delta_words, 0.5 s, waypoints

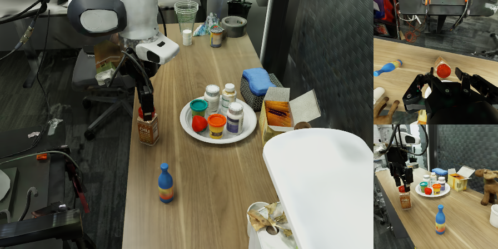R -109 531 680, -2 100 0, -24 -1 97, 66. Camera 635, 0 65 76, 100 1 0

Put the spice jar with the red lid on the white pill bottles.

R right 1 down 5 near 1 tipright 1 close 1
